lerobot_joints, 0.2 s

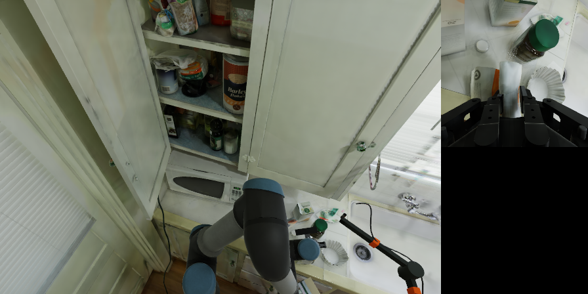R joints -295 -64 134 -183 -69 -92, 546 -8 158, 47 17 -87, 85 -35 39, 18. Camera -5 -200 1322, 25 60 -76, 93 -37 1
{"j1.pos": -294.6, "j2.pos": -63.6, "j3.pos": 134.1, "j4.pos": -182.9, "j5.pos": -69.4, "j6.pos": -92.2, "grip.pos": 21}

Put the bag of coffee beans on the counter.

{"j1.pos": -294.5, "j2.pos": -62.7, "j3.pos": 133.8, "j4.pos": -183.2, "j5.pos": -69.4, "j6.pos": -92.0, "grip.pos": 68}
